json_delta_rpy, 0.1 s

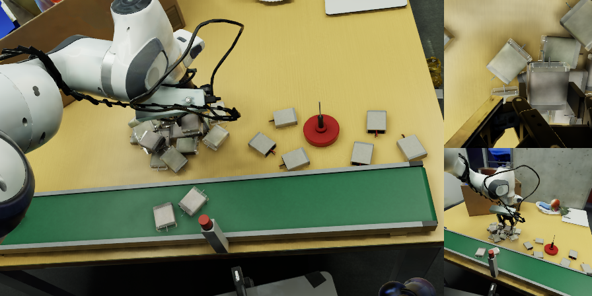R 704 -9 72, 1 0 -100, 2 100 0, 48. Camera 109 -225 871, 53 16 -84, -6 -97 -22

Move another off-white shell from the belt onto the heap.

{"arm": {"position": {"x": -17.7, "y": 5.4, "z": 7.5}, "rotation": {"roll": 0.0, "pitch": 0.2, "yaw": 0.5}, "grip": 0.65}}
